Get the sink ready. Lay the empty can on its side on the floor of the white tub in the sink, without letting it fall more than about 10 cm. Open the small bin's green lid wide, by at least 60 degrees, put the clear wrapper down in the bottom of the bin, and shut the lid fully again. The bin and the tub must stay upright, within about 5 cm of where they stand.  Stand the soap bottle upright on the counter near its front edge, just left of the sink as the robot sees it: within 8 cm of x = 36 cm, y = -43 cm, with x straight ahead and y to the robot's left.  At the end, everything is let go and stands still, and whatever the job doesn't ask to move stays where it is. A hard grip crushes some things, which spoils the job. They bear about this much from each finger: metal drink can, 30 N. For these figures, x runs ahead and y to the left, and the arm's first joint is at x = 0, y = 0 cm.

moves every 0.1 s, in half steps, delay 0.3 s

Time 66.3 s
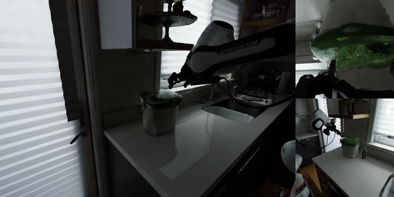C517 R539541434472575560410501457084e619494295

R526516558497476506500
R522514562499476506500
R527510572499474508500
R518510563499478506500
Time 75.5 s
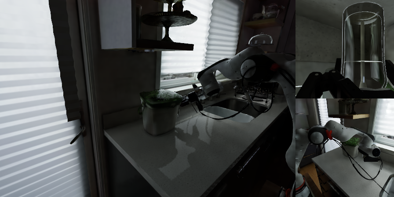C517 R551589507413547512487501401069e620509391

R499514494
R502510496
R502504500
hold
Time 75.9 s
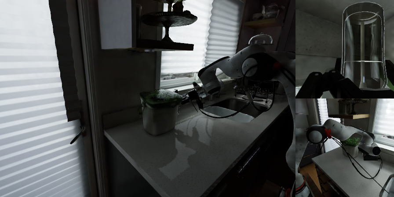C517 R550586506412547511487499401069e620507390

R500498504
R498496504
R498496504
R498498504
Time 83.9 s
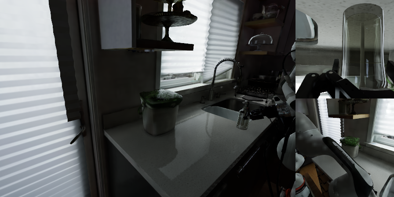C517 R660595472430547554439500421080e646490364

R498490500
R498492500
R498492498
R498494498
R498494498
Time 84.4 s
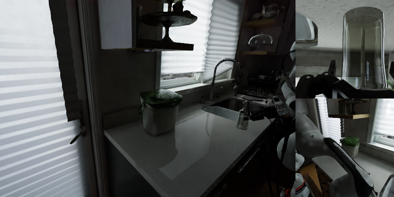C517 R660596472430547553439500420084e646491364

R513482485
R530472473
R550458457
R563450442
R549458449
R547444447
R545432445494498503500
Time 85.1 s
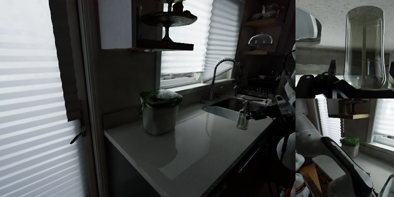C517 R664593470431547555439501421084e647490362

R541428450494496503500
R540426454494498503500
R525450464494498503500
R511474473494498503500
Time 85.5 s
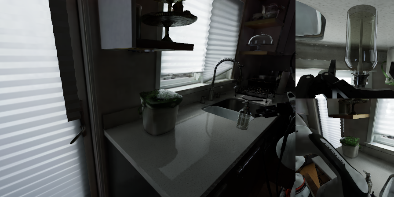C517 R672585464431546555439502421084e647488357

R500492480494498503500
R498500484494496503500
R496502484492496505500
R498502484492496505500
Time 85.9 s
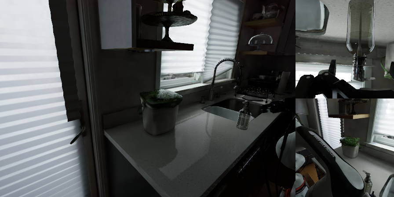C517 R677577461431546556438503421084e647487352

R501502488494498503500
R505500491
R504500496
hold
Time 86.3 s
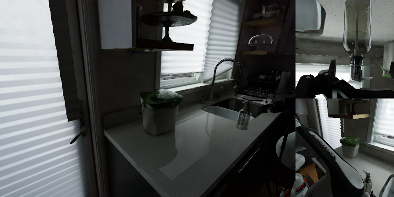C517 R676578460430547554439501421084e647487352

hold
hold
hold
hold
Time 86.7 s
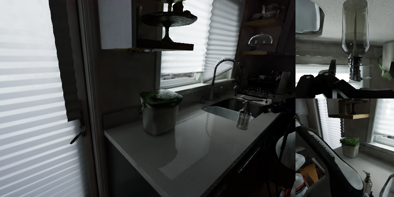C517 R676578459430547553439500420084e647487352

hold
hold
hold
hold
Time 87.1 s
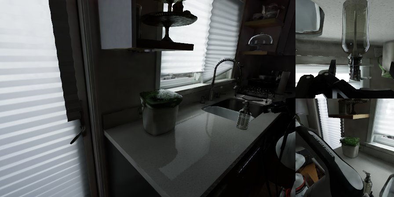C517 R676577459430547553439500420084e647487352

hold
hold
hold
hold
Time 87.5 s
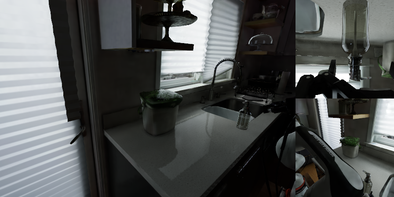C517 R676577459430547553439500420084e647487352

hold
hold
hold
hold
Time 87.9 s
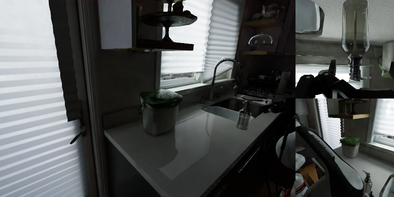C517 R676577459430547553439500420084e647487352

done
